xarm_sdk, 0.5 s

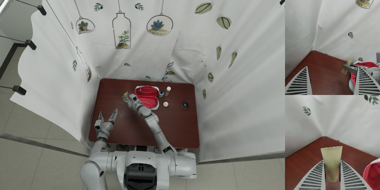R 545 157 130, 65 56 -52, 62 -78 -5, 38. L 359 261 238, 94 0 -35, 12 -94 31, 119. Camera -27 6 1365, 43 1 -90, 5 -100 2
right.set_servo_cartesian([544.7, 157.0, 129.6, -174.2, -58.8, 33.7])
right.set_gripper_position(268)
left.set_servo_cartesian([358.8, 261.1, 237.8, 138.9, -62.2, 44.7])
left.set_gripper_position(843)

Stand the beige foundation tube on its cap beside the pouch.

right.set_servo_cartesian([541.4, 230.1, 113.2, -175.0, -58.4, 37.9])
right.set_gripper_position(227)
